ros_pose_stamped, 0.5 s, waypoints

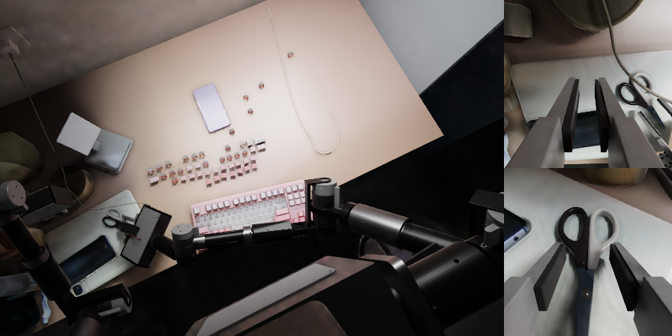R 397 306 36, 61 57 -56, 68 -73 1, 31. L 477 419 134, 4 -1 -100, 1 -100 1, 10. Camera 178 -16 1042, 20 -10 -97, -42 -91 0
right_pose: {position: {x: 0.3973, y: 0.3055, z: 0.0364}, orientation: {x: -0.819, y: -0.327, z: -0.440, w: 0.170}}
right_gripper: {position: 0.0313}
left_pose: {position: {x: 0.4772, y: 0.4186, z: 0.1342}, orientation: {x: 1.000, y: 0.003, z: 0.022, w: 0.005}}
left_gripper: {position: 0.0103}

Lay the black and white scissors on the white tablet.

right_pose: {position: {x: 0.3698, y: 0.2845, z: 0.0711}, orientation: {x: -0.819, y: -0.326, z: -0.439, w: 0.170}}
right_gripper: {position: 0.0302}
left_pose: {position: {x: 0.4770, y: 0.4185, z: 0.1341}, orientation: {x: 1.000, y: 0.003, z: 0.022, w: 0.005}}
left_gripper: {position: 0.0102}
